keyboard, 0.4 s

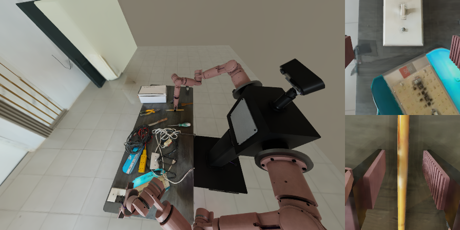R 25 846 716, -6 100 0, -2 0 100, 34. L -268 739 -13, -50 86 6, 11 0 99, 80. Camera 865, 0 80 60, 100 0 0

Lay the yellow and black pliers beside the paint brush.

R> a3 r50 w2 e8 l1 z2
